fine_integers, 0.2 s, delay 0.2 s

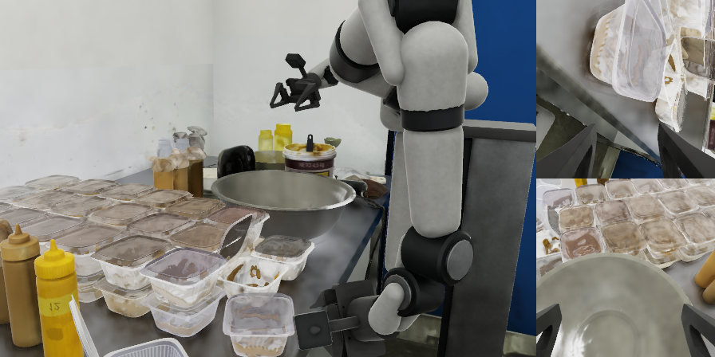R 385 -288 342, 32 82 -48, 93 -36 0, 89. L 78 328 92, 76 -42 -49, 35 -37 86, 45. Camera -99 957 486, 38 -89 -25, -92 -40 2
38459,-28836,34208,-18945,-12933,-11231,8863,7835,32781,9233,19533,9490,7254,4461

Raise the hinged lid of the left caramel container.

38467,-28823,34190,-18947,-12930,-11222,8986,10218,31860,7874,18900,9447,7054,4404
